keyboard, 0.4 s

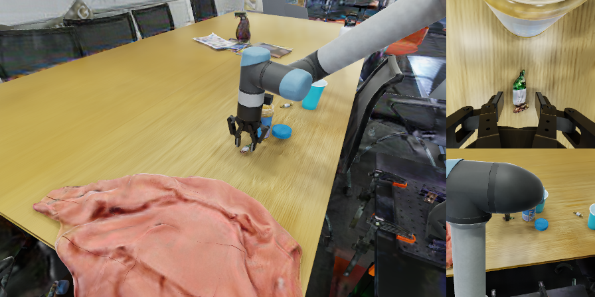R 95 503 702, 0 100 0, 89 0 -46, 42. Camera 536, 2 60 80, 100 -4 0

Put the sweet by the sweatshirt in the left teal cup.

> x40
